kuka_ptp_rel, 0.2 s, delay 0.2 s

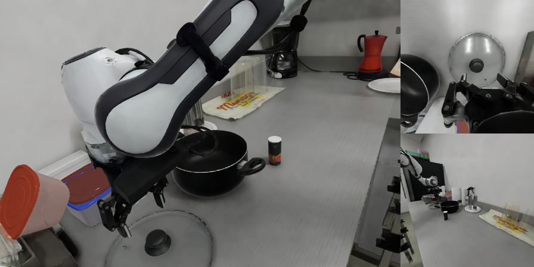R joints 33 55 2 -72 -4 125 38, 613 420 106, -2 -3 -100, 1 100 -3, 88. Camera 251 606 483, 60 -66 -45, -78 -62 -13

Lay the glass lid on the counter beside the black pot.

PTP_REL {A1 -0.03, A2 0.03, A3 -0.02, A4 -0.05, A5 0.08, A6 0.03, A7 -0.10}
GRIP(88.0)
